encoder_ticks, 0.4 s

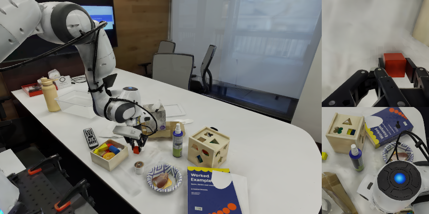R joints 2 56 0 -110 -2 167 -15, 572 33 27, 1 0 -100, -31 95 -1, 36. Camera 39 -579 669, 69 57 -44, 63 -77 -1
2076,2690,2051,795,2023,3952,1882,36

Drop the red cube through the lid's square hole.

2073,2693,2053,801,2023,3941,1881,0
